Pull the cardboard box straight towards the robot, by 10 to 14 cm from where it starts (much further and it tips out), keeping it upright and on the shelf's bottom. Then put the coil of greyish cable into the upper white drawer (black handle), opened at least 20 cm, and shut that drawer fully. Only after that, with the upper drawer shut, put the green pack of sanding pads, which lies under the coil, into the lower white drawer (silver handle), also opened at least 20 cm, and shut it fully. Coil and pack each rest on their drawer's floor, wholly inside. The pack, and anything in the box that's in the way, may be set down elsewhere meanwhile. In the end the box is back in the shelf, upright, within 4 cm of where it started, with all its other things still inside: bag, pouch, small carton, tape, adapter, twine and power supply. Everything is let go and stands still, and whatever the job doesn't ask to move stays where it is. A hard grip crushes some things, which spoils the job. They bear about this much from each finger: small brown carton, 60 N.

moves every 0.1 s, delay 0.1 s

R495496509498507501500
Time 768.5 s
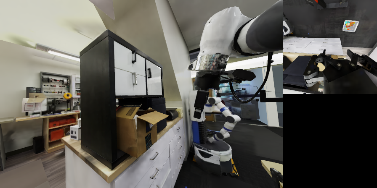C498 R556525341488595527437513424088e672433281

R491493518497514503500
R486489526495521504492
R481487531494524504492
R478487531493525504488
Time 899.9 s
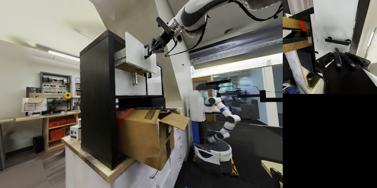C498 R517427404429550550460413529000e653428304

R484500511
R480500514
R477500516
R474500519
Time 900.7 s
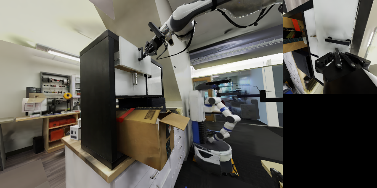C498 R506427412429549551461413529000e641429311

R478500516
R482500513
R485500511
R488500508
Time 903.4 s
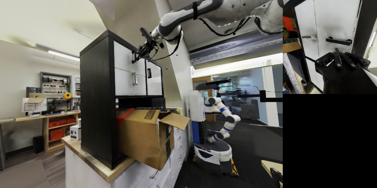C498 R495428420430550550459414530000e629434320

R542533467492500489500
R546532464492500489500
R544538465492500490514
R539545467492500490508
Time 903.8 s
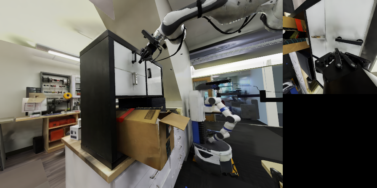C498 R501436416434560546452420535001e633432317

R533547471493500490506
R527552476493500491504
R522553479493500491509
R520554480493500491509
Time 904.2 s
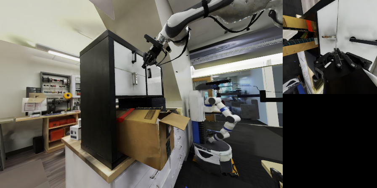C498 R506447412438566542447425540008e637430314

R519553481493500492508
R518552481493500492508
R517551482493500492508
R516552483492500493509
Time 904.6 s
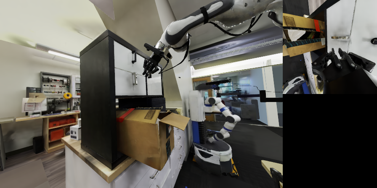C498 R508464411444574538441432544025e637430314

R514552484492500493509
R513553486492500493508
R512553487493500493509
R511553488493500493509
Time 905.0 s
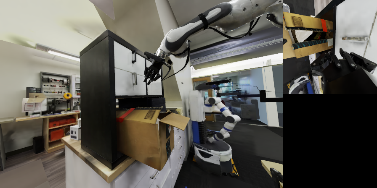C498 R510479409449579533437439549034e637431315

R510552488493500493508
R510552488493499493509
R509551488493499493509
R509548488493499494508
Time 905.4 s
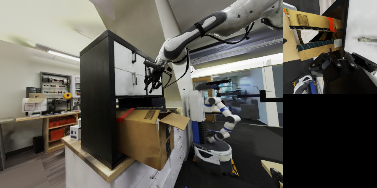C498 R511494408455585528433447552047e634432317

R509536489494500495500
R509530489495500496509
R509526488495500496509
R509524488496500497508
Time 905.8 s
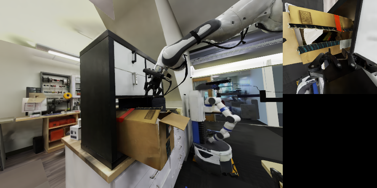C498 R512505408459588524431452554056e631433319

R509522487496500497500
R508519488496499497500
R508516488497499497500
R508514489497499498500
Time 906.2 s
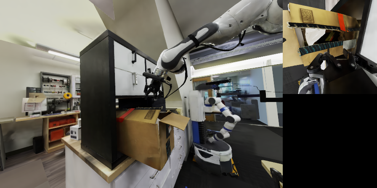C498 R512511408461589522430455555061e629434320

R508513488497500498500
R508513488497500498500
R508513488497500498500
R507510488497500498500
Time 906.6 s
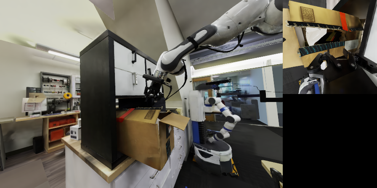C498 R512514408462590521429457556061e628434321

R507507489
R507505489
R507503489
R507503489
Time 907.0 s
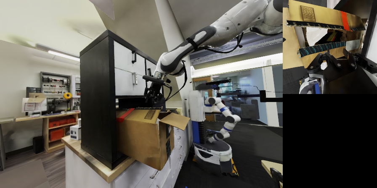C498 R513515408462590520429458556061e628434321

R507503488
R507502489
R507501490
R506498493
R506496494
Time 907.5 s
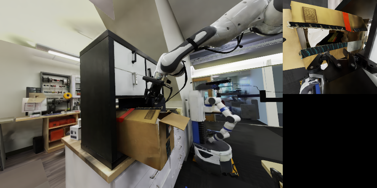C498 R513517406463591519428459557061e628434321

R505495496
R504496497
R502498499
hold
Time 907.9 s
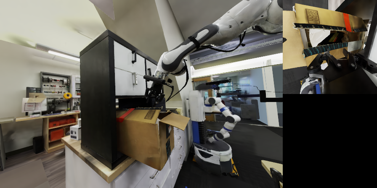C498 R514516405463591518428460557061e629434320

R499502501
R498502501
R498502501
R498501502
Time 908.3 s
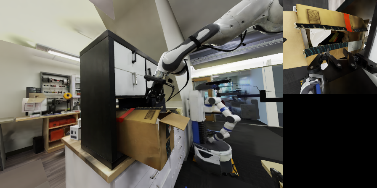C498 R515516404463591518428460557061e630433320

R498501502
R498501502
R498501502
R498501502
R488504500496503505500
R479508499492507510500
R471511499489509514492
R468514500488510515492
R467517501489509515489
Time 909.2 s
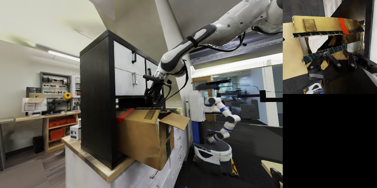C498 R510517402455588512438459566056e628434320

R467516502489508515500
R468521504493505510500
R469526507496503506500
R468530508499501503500
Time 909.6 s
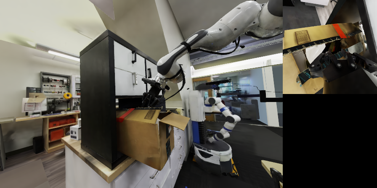C498 R502522401444583507450460577049e624437323

R466532509
R465534510501498501500
R465535511
R465534511501497501500
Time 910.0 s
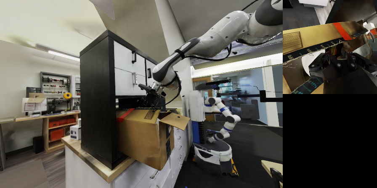C498 R496532401444583506452462579049e617441327

R465533511
R467533509
R470535506501497500500
R477530504501497499500
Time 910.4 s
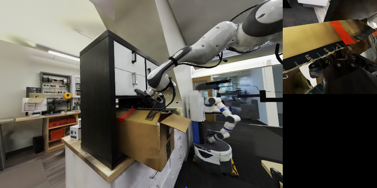C498 R488540403443582505452462579049e611446332

R478529504501497499500
R479524504502498500500
R482520502502497500500
R483520500502497500500
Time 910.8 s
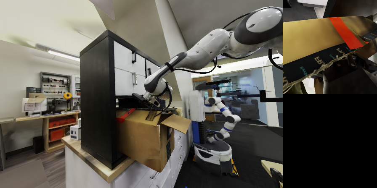C498 R484546404444582504451462579049e607451335

R484520499502497499500
R484521499502497499500
R486521498502498499500
R487524498502498499500
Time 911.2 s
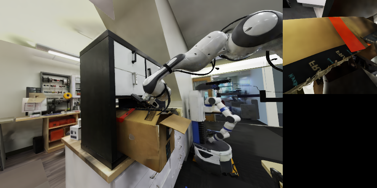C498 R482546405443582504451462579049e605452336

R487526498502498499500
R486528497501498498500
R486530497501498498500
R488529497501498498500
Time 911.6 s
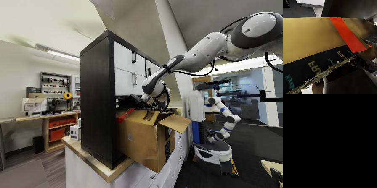C498 R481547405442582505452461579049e604453336

R490529497501498498500
R492529496501498498500
R492529496501498498500
R492528496501498498500
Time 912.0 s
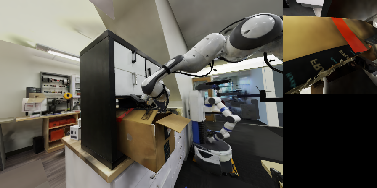C498 R480547405442581505452461578049e604454336

R492528496501498498500
R492528496501498498500
R492528496501498498500
R492528496501498498500
R492528496501498498500
R492528496501498498500
R492528495501498498500
R492528495501498498500
R500500500500500500500
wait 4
R503498499500500500485
R505495499500500500485
R509490498500500500476
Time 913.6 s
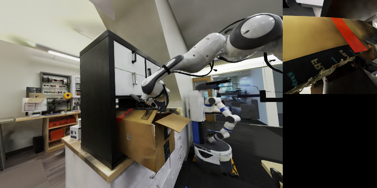C498 R480547405442581505452461579041e604454336

R513486499502500499490
R519479498502499498490
R525473496503499498500
R530468495503498497500
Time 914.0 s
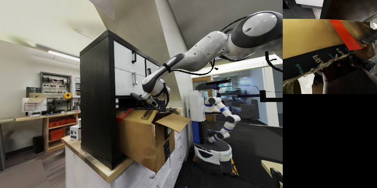C498 R481543406441581505453461579024e605452335

R533467493503498496500
R535467493503498495500
R535469493504497495500
R536471494504497493500
